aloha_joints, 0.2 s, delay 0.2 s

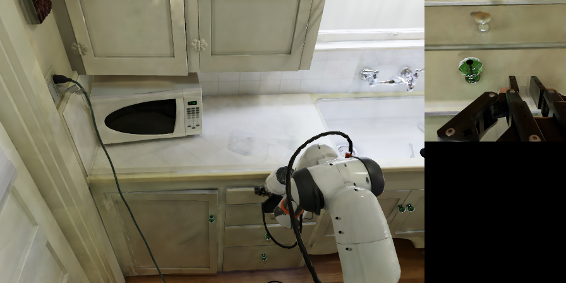R joints -22 54 -10 -106 -42 190 51, 626 -297 -108, 40 -23 -89, 55 84 3, 22. Camera 25 421 1064, 59 -42 -69, -58 -81 0
[-0.383, 0.935, -0.172, -1.848, -0.739, 3.312, 0.884, 0.25]

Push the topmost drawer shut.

[-0.544, 0.654, 0.019, -2.137, -0.772, 3.123, 0.796, 0.92]
